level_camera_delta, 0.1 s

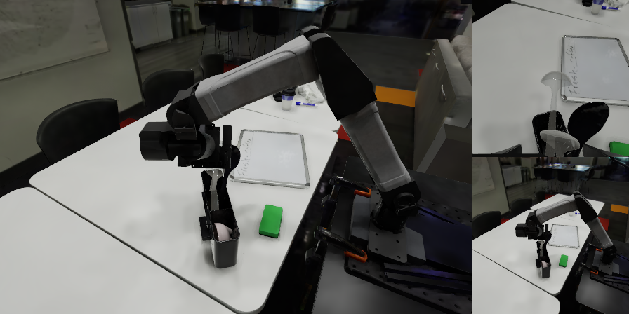R -67 391 516, 7 55 83, 100 -1 -7, 73. Camera 591, 0 58 81, 100 -1 0

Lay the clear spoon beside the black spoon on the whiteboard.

R510515505502501493500
